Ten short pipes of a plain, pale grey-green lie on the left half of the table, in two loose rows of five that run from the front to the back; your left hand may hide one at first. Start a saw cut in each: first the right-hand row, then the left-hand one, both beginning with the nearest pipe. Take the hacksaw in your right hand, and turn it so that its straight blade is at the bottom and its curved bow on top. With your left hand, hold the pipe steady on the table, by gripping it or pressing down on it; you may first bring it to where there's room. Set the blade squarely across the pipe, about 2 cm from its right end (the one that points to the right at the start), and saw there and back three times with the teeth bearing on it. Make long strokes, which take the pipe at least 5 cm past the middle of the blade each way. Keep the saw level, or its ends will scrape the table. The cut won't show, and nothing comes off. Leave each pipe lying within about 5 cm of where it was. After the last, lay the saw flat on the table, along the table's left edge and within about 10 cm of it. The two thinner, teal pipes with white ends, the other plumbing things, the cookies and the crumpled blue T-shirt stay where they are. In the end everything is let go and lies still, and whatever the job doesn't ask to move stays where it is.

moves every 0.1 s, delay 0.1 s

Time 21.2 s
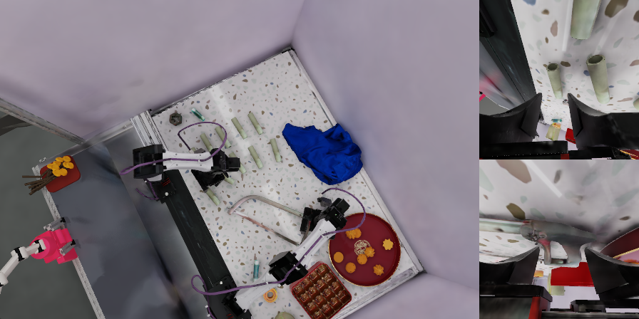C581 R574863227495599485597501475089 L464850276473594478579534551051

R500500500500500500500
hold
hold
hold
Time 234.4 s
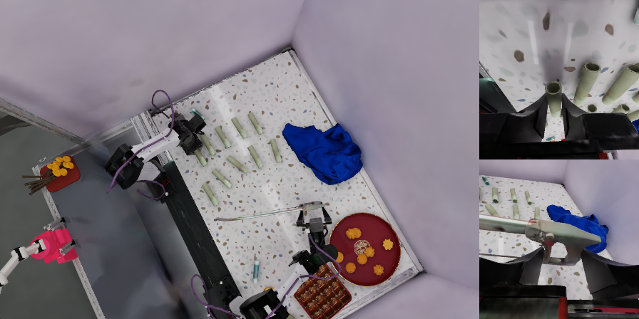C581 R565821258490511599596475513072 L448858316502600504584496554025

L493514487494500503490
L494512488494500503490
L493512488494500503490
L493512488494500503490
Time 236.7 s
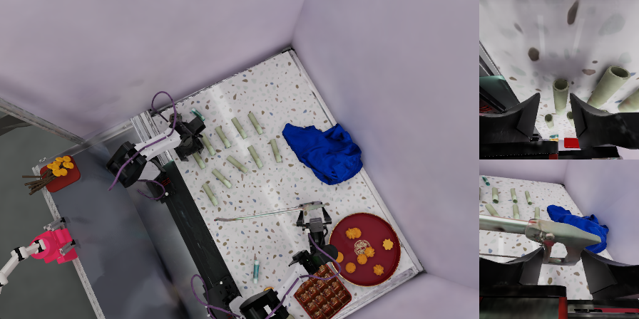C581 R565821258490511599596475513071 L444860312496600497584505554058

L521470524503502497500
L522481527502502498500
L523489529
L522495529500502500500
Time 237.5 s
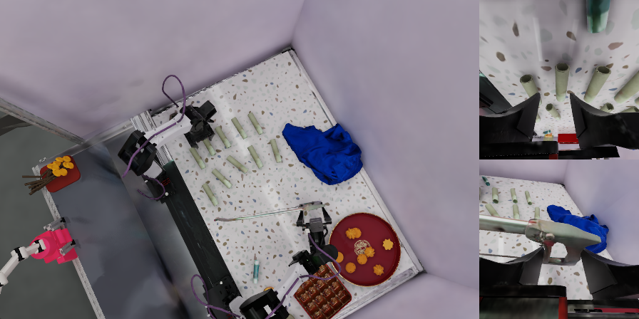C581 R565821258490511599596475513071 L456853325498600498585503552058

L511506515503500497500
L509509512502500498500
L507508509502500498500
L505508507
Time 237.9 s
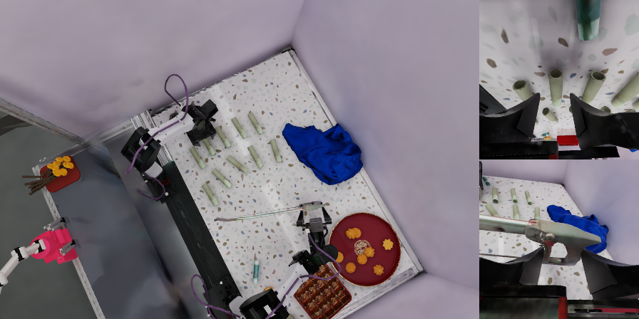C581 R565821258490511599596475513071 L458856328499600499586501552058

L503509504
L500510502
L498510500
L498510499499500501500
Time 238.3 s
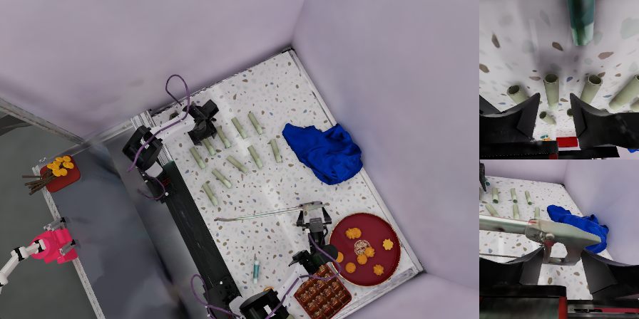C581 R565821258490511599596475513071 L459859329500600500586500552058

L497509499
L498507499
L498504499
L499502500
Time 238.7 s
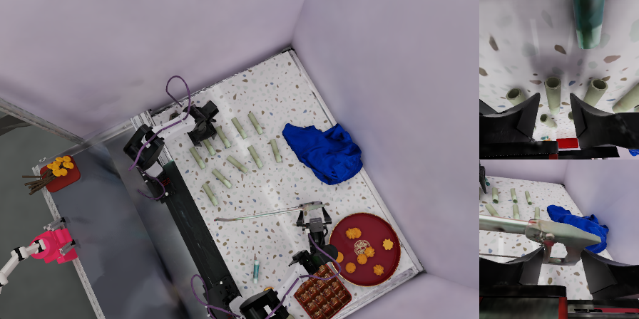C581 R565821258490511599596475513071 L458861328499600500586501552058

hold
L499501500
L498502500
L498501500
L498501500
hold
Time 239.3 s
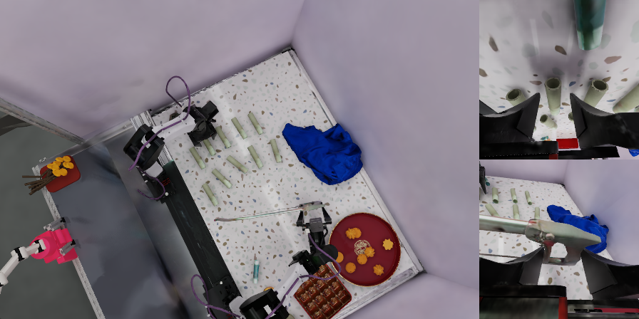C581 R565821258490511599596475513071 L458861328500600500585501552058

hold
hold
hold
L500500500500501501460
L500500499500501501460
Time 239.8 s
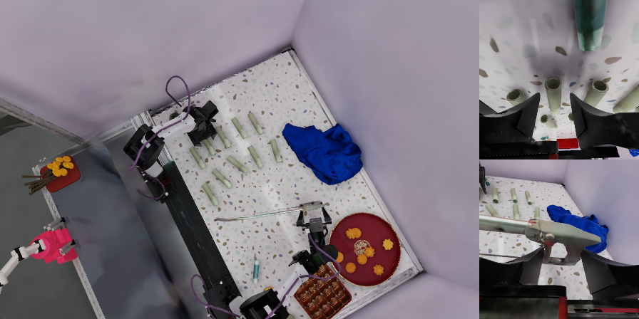C581 R565821258490511599596475513071 L458861328499600500586501552053

L499500499500501500460
L500500499500501500476
L500500499500501500476
L500500499500501500476
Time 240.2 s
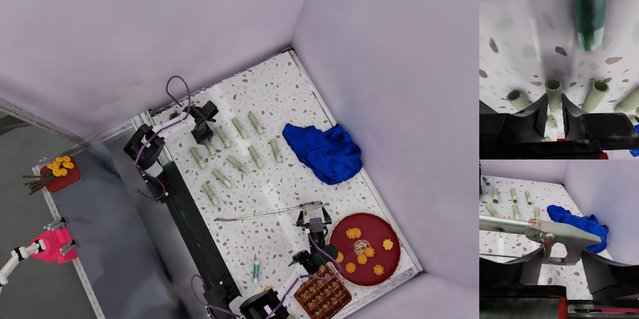C581 R565821258490511599596475513071 L458862328499600499586501551025

L496491495498500502490
L492482491496500504490
L495469491496499503490
L501456495
L519452496503499496490
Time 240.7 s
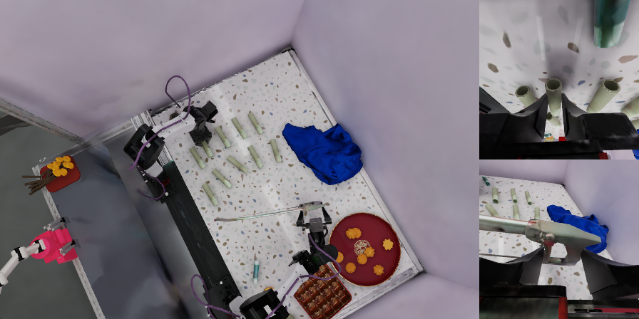C581 R565821258490511599596475513071 L455860326495600495586507551025

L530455492505500493490
L537468482505502493490
L541477477504502494490
L542483476503501494490
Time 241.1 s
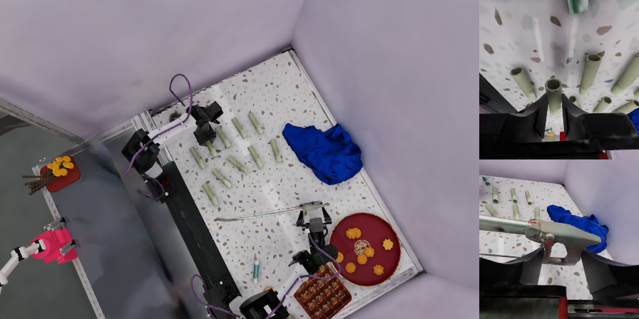C581 R565821258490511599596475513071 L463851323498600499588502547025

L543484476503500494490
L543486477502500494490
L543488476502500494490
L544489476502501494490
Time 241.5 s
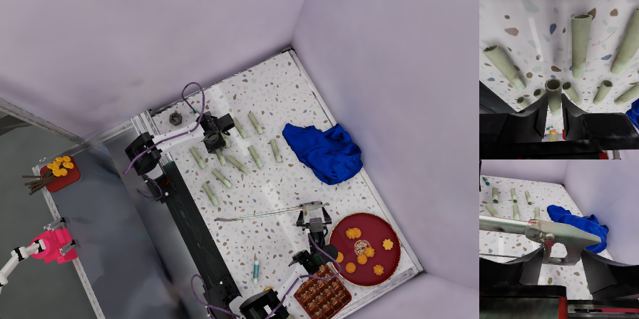C581 R565821258490511599596475513071 L473848315502600500591498541025

L545488476502501494490
L547487477502501493490
L547488477502501493490
L546488476502501493490
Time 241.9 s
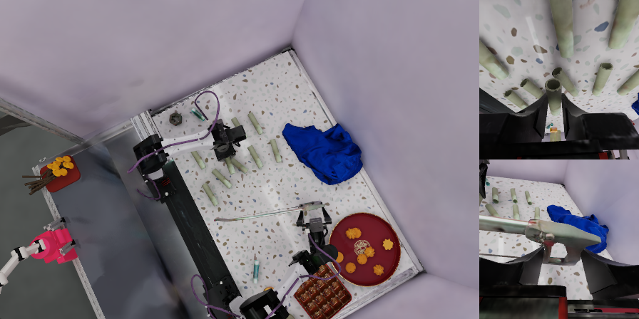C581 R565821258490511599596475513071 L484848306504600501593496536025

L546488475502501493490
L546487475502502492490
L546487475502502492490
L546487474502502493490
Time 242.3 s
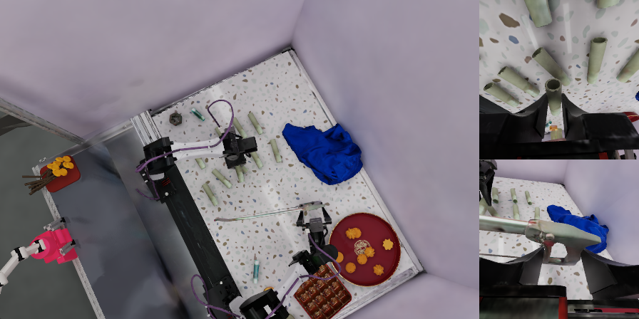C581 R565821258490511599596475513071 L495847298507600501595493530025

L546487474502502493490
L545487473502502493490
L541488474503502494490
L540488474503502495490
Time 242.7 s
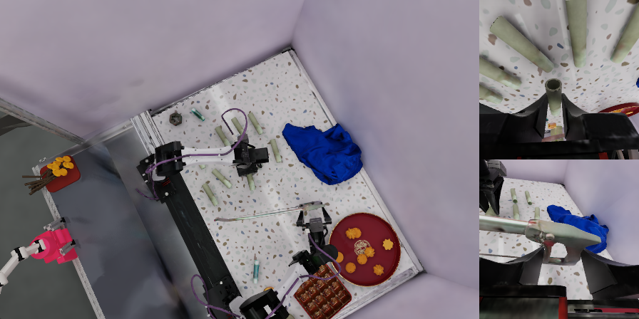C581 R565821258490511599596475513071 L507846290511599501596489524025

L540488474503502495490
L540488474503502495490
L539489474503502495490
L536492473503502496490
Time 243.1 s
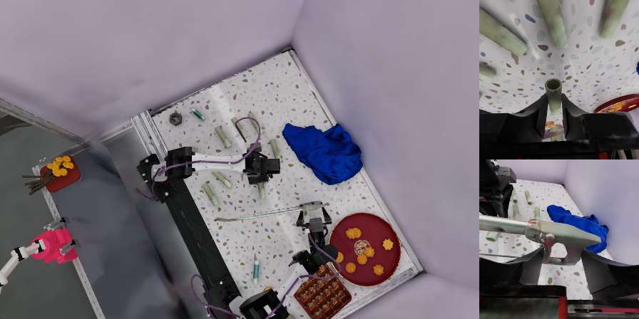C581 R565821258490511599596475513071 L518846281515599501597485518025

L533496472502502497490
L525506473501501502490
L519514474500499507490
R501506501500501498490 L515519478500498508490
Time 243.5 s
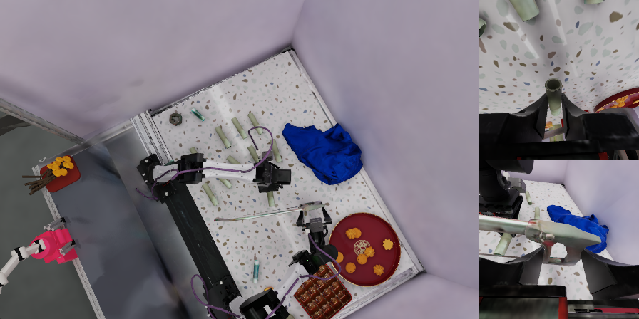C581 R565821258490511599596475513071 L528848273515599501598485513025

R502512501500501496490 L512521481500497507490
R503512501500501496490 L505511487500497504490
R503518501499501495490 L504506489500498502490
R504522502498502495490 L506503490499498501490
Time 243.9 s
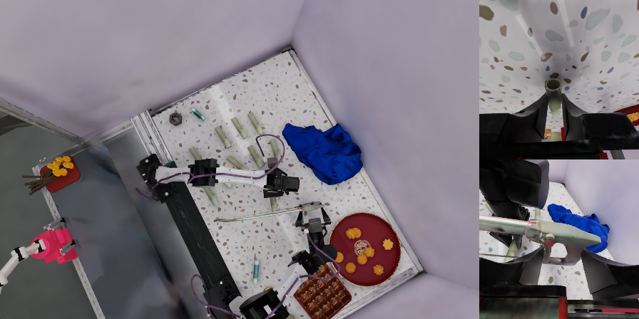C581 R564822258489511599596474513071 L531858269506600501599494513025

R504523502498502496490 L508500490
R504527503497502497490 L507504490
R505527503497502497490 L503504490499498501490
R504526504498502497490 L504501490
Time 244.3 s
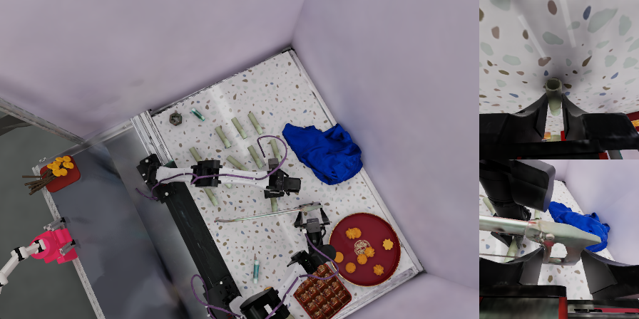C581 R564825257490512599595472514071 L532861269504600501599496513025

R504525503498502497490 L504502490
R503524503498502498490 L504503490500498500490
R504522503498502498490 L504505490
R503522503498502498490 L504505490
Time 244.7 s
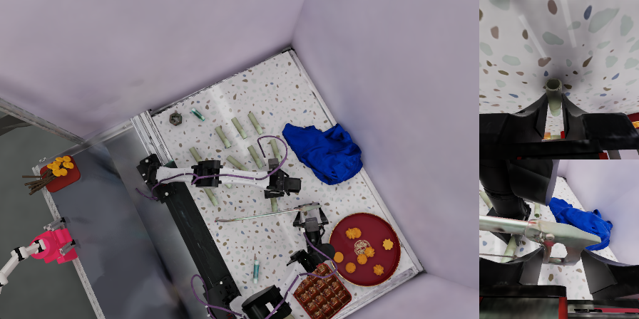C581 R564829257490514599595471514071 L532861269503600501599496513025

R503522503498502499490 L504505489
R502520503498502499490 L504505489
R502517503 L504505489
R503515503 L504505489
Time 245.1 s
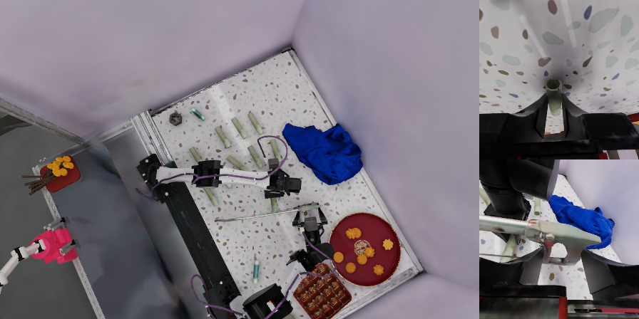C581 R564831257490515598595471514071 L532861269503600501599497513025

R503513503 L504505489
R504513503 L504505490
R503513503 L503505491
R503512502 L502505491
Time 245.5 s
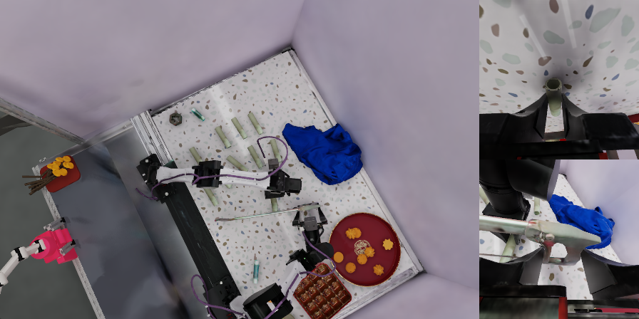C581 R564832258491515598595471513071 L532861268503600502599497515025

R502508501 L502505491
R501502500 L502505492
L502505492
R500498500 L502505492
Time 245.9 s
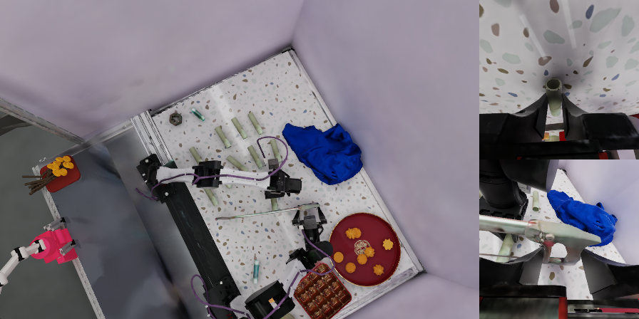C581 R565835258492516598595470513071 L532861268503600502599497515025

L502505492
L502505492
L502505492
L502505492
R498503503500500499490 L502505492
R496507506501500498490 L502505492
R496512506 L502505492
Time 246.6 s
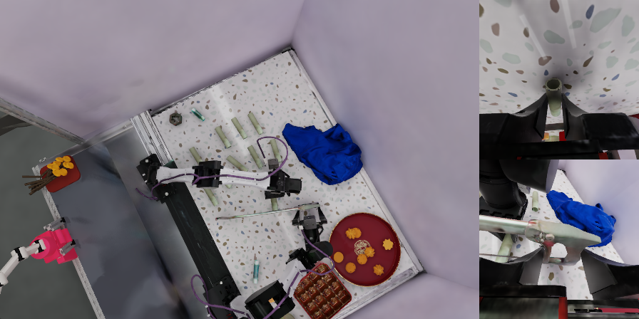C581 R564835258492516598594469512071 L532861268503600502599497515025

R497517504499500500490 L502505492
R500518500 L502505492
R502515498497502500490 L502505492
R511509498498502498490 L502505492
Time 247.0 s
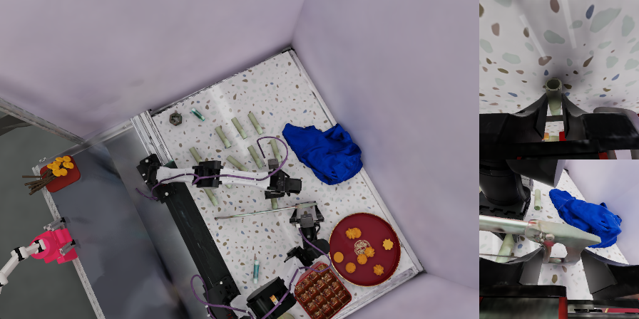C581 R563839259491516598594469514071 L532861268503600502599497515025

R521508499498503496490 L502505492
R535508501498503496490 L502505492
R548508503498502496490 L502505492
R554507502498504495490 L502505492
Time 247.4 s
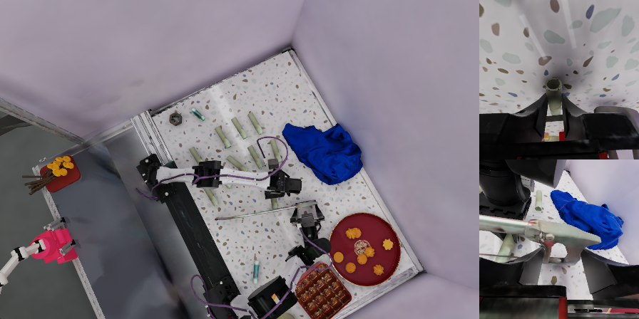C581 R564839261488515598594471516071 L532861268503600502599497515025

R561505498498506494490 L502505492
R562504497498506493490 L502505492
R560504498498505492490 L502505492
R561503499498505492490 L502505492
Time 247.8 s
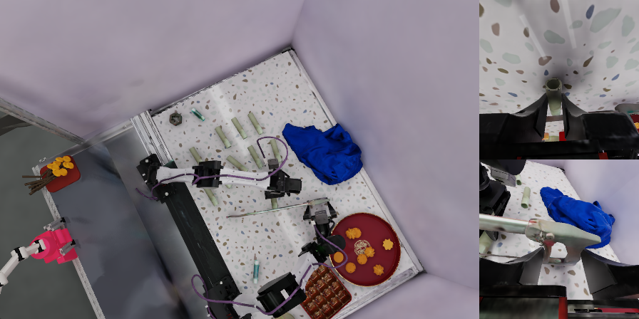C581 R577839263488515598594470516071 L532861268503600502599497515025

R560502498498505491490 L502505492
R557501497499505491490 L502505492
R549500497499504492490 L502505492
R541499497500503493490 L502505492
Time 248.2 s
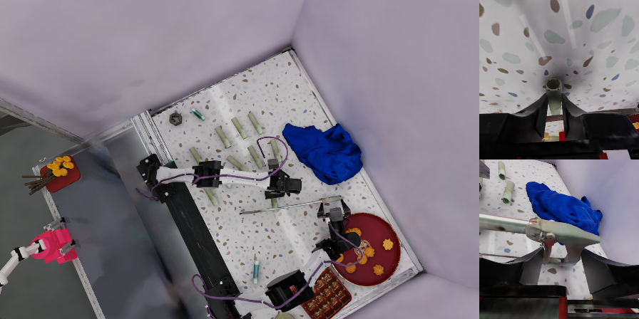C581 R590840265490516598594470514071 L532861268503600502599497515025

R518501500500501496490 L502505492
R498502501500499498490 L502505492
R479501498 L502505492
R466501495500500497490 L502505492
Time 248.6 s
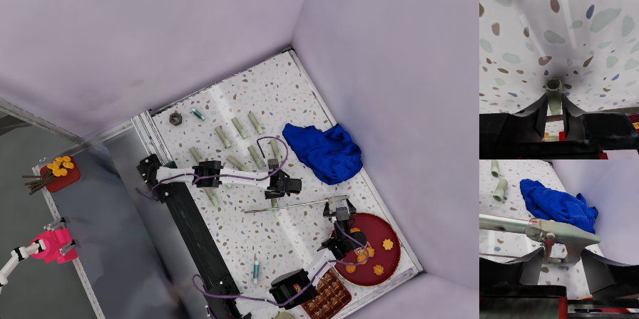C581 R595841265491516598595472513071 L532861268503600502599497515025

R462498494500500495490 L502505492
R455496497500498495490 L502505492
R452496500500497496490 L502505492
R451498499499497497490 L502505492
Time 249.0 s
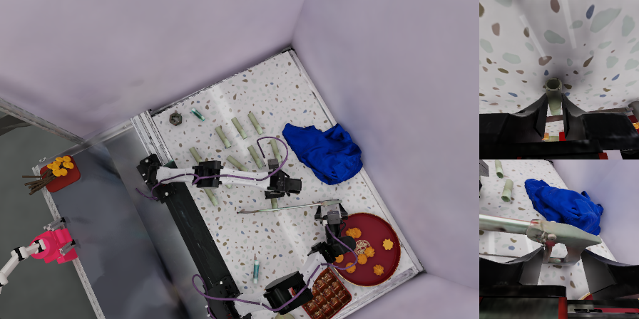C581 R586842262495516599596472510072 L532862268503600502599497515025

R448498499499496497490 L503505492
R447499498499496497490 L503505492
R449500497498497498490 L503505492
R458502496498497498490 L503504492
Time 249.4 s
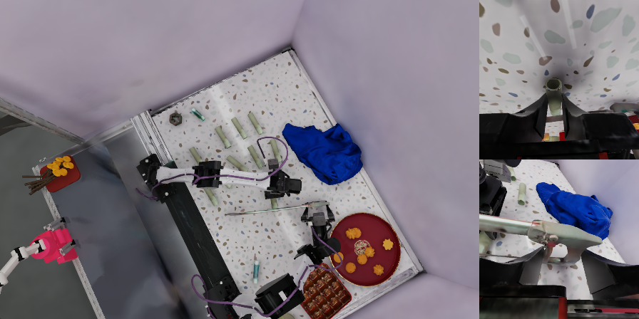C581 R573841260495516599595470509072 L532862268502600502599497515025

R466505497497497499490 L503504492
R489504497498499497490 L503504492
R507503497498501496490 L503504492
R523505500497500498490 L503504492
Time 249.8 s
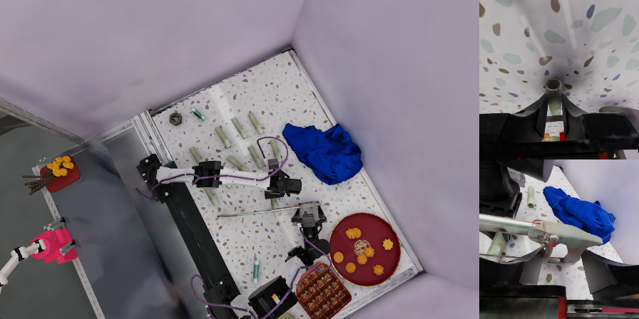C581 R566839260495516599594466510072 L532862268502600502599497515025

R537505501497500498490 L503504492
R542505503497499498490 L503504492
R551504500498501497490 L503504492
R554503498498502496490 L503504492
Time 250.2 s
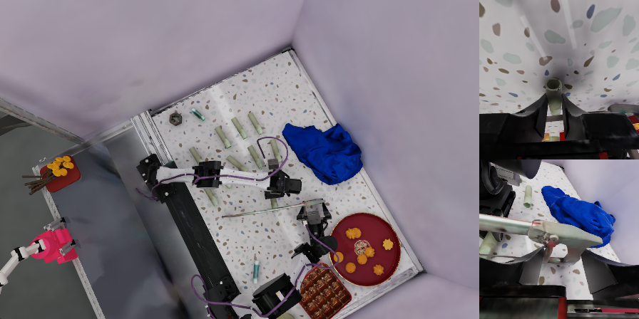C581 R572840262492517598594467513072 L532862268502600502599497515025

R553502499499502495490 L503504492
R554501499499502494490 L503504492
R555499499499502493490 L503504492
R552498498499502492490 L503504492
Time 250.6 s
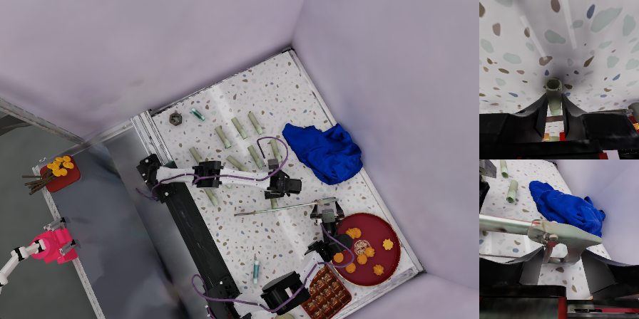C581 R585840264492517598594468513072 L532862268502600502599497515025

R545497498500502493490 L503504492
R537498498500501495490 L503504492
R513501501500499498490 L503504492
R493503503499498501490 L503504492
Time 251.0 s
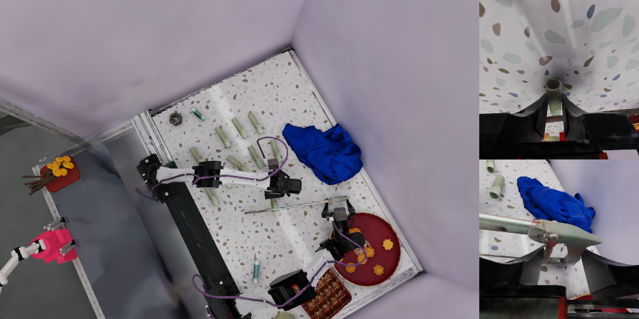C581 R595840265493517598594467512072 L532862268502600502599497515025

R475501498 L503504492
R462500494499500499490 L503504492
R460495495500499497490 L503504492
R454495497500498497490 L503504492
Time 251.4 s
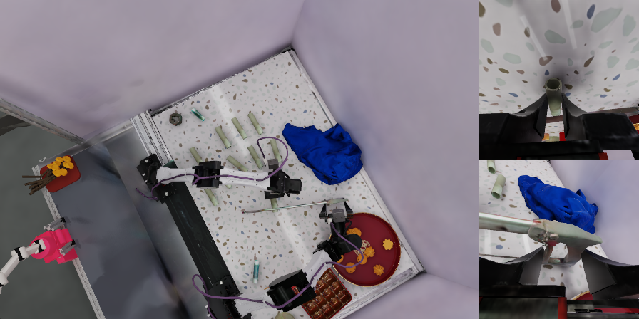C581 R591842263495517598595470510072 L532862268502600502599497515025

R453497499500498498490 L503504492
R454496497 L503504492
R451497497499497498490 L504504492
R449497498499497498490 L504504492
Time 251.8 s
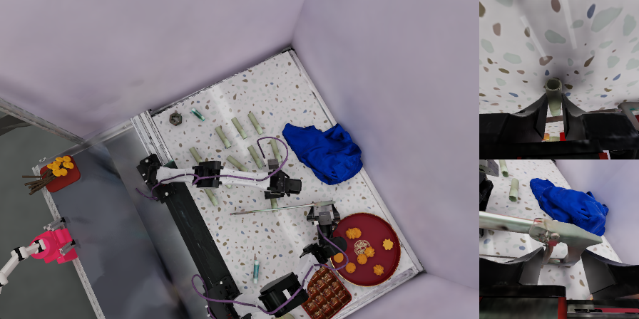C581 R579842261496517598595470509072 L532862268502600502599498515025

R450499497499497499490 L504504492
R457501497498497498490 L504504493
R467503497498497499490 L504504493
R490502498498499497490 L504504493
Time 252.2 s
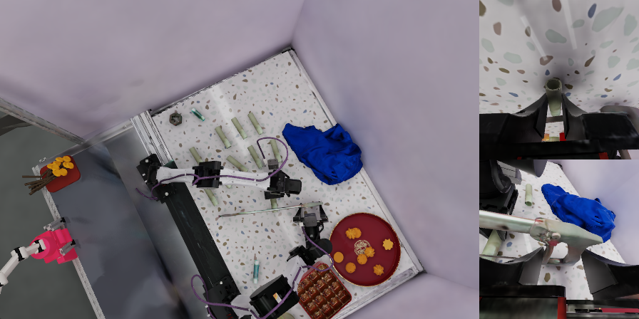C581 R567840260496517599594467510072 L532862268502600503599498515025

R507501497498501496490 L504504493
R523503500497500497490 L504504493
R537503502497500497490 L504504493
R542503503497499497490 L504504493
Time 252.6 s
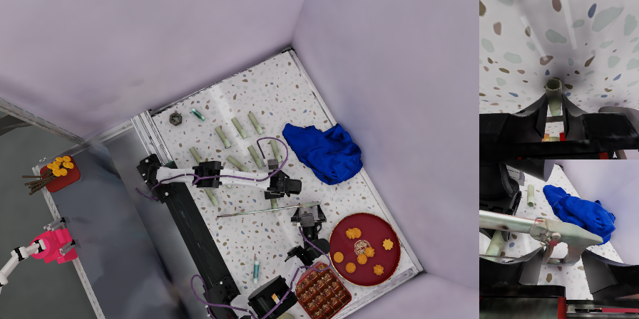C581 R567840260495517598593465511072 L532862268502600503599498515025

R551503501498501497490 L504504493
R553502498498502496490 L504504493
R552501499499501496490 L504504493
R553500500499501495490 L504504493
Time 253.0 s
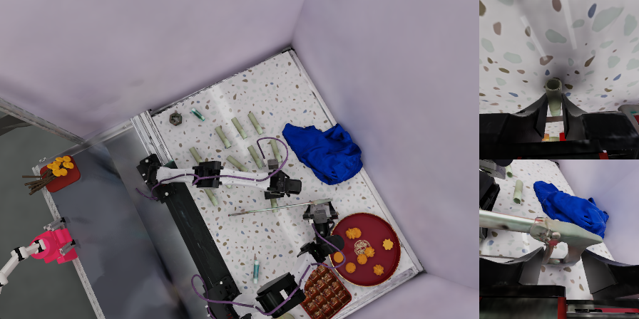C581 R579840263494518598593465511072 L532862268502600503599498515025

R554498499500501494490 L504504493
R550498499500502493490 L504504493
R542497499500501494490 L504504493
R534497499500500495490 L504504493
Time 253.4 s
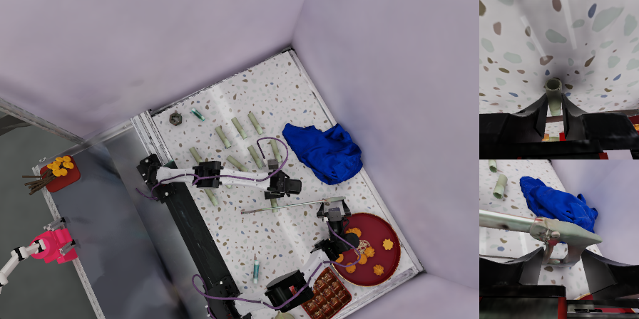C581 R592841265495517598593465511072 L532862268502600503599498515025

R513499501500499498490 L504504493
R493501502499497501490 L504504493
R475500498499498500490 L504504493
R462500494500499500490 L504504493
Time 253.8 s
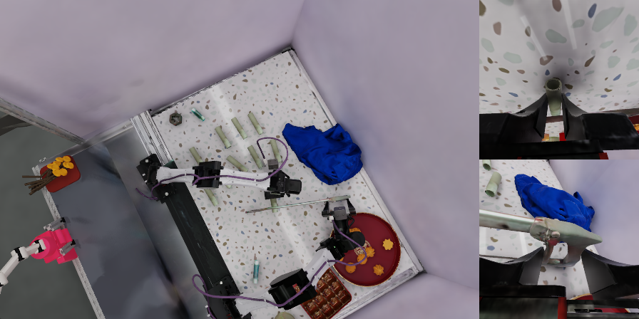C581 R595842266494517598594466511072 L532862268502600503599498515025

R460495494 L504504493
R454495496500498498490 L504504493
R452496499 L504504493
R453497497499499499490 L504504493
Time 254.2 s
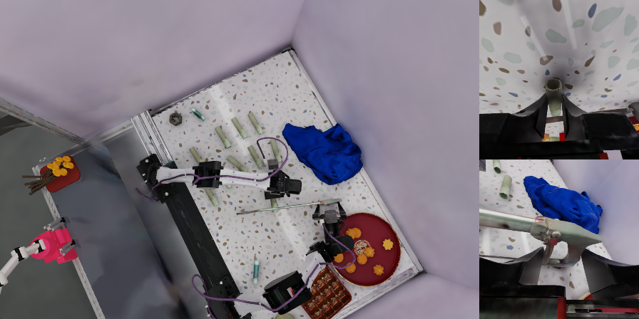C581 R585842262496517598594468509072 L532862268502600503599498515025

R451497497 L504504493
R450497497499497498490 L504504493
R452498496499497499490 L504504493
R458500497498497500490 L504504493
